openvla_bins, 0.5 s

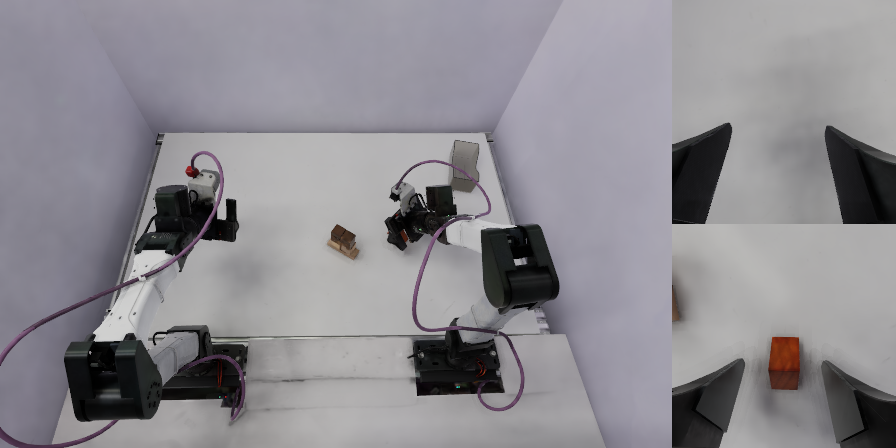R 179 17 1051, -55 -6 84, 68 -62 40, 78. L -294 -7 913, 17 -34 93, 98 16 -12, 91. Camera 940, 3 -52 -86

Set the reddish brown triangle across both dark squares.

128 130 131 127 128 128 220 128 128 128 128 128 128 255
